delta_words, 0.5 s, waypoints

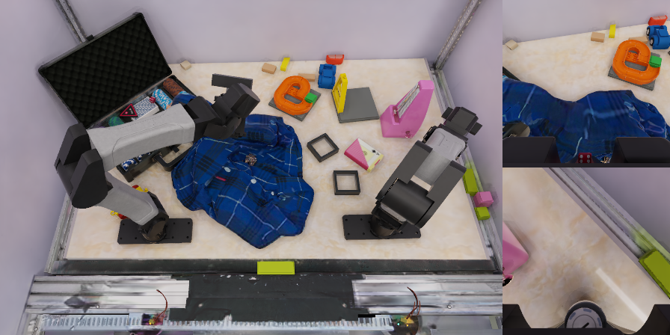R 474 916 501, 36 85 38, 74 -1 -67, 44. L -69 791 560, 11 67 73, 98 4 -18, 12. Camera 950, -3 88 48, 100 3 0

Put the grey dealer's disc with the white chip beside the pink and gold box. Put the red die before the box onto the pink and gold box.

R right 1 down 11 away 3 tipaway 1 ccw 1 close 13 L right 94 up 8 near 6 tipaway 1 cw 18 tipright 2 close 12
